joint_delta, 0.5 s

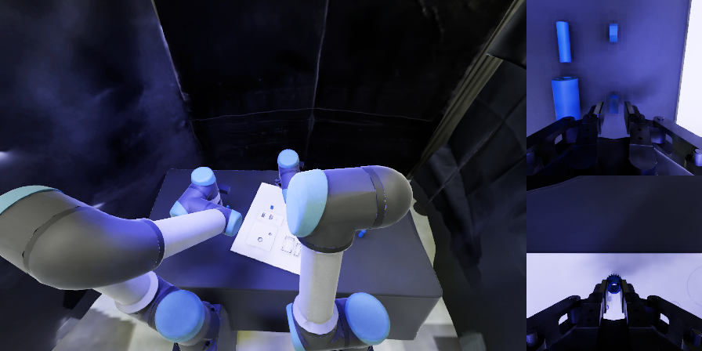R joints -174 -71 120 -152 -96 25, 537 -83 64, 23 -8 -97, -33 -95 0, 14. L joints -203 -90 138 -139 -90 -4, 387 232 58, 0 0 -100, -33 -95 0, 24. Camera -120 5 932, 65 3 -76, 2 -100 -2

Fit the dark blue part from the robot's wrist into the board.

R499509501489500499486 L501538516447500501500
